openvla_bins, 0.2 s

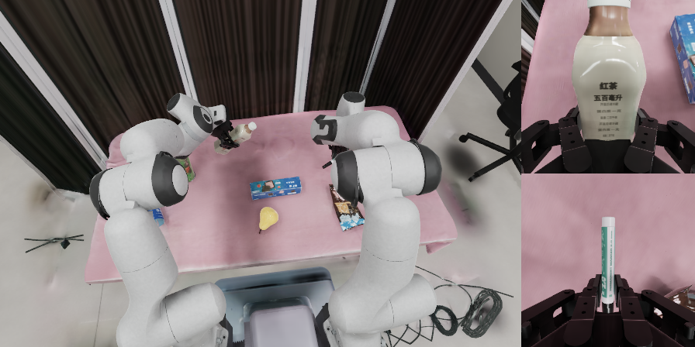R 315 -69 1287, 3 56 83, 58 67 -47, 15. L -105 -144 1281, 57 29 77, 10 91 -41, 53. Camera 1135, -3 -56 -83

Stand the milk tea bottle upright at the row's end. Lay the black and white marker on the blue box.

128 128 128 128 128 128 1 146 129 125 130 144 104 39
